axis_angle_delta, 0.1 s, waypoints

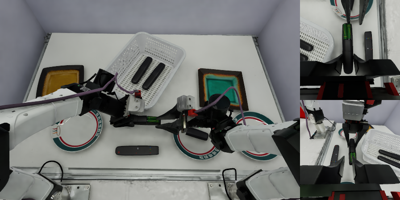R 224 -36 125, 6 99 -9, 100 -5 5, 24. L 253 59 82, -6 -75 -66, -100 9 -1, 35. Camera 1 5 707, 47 -1 -88, -2 -100 1

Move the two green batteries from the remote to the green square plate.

right position: 2.0 1.6 0.3; rotation: 0.28 -0.52 -0.80 4.5; gripper: 2.3
left position: -0.1 0.1 0.0; rotation: 0.99 -0.03 -0.11 0.7; gripper: 0.1
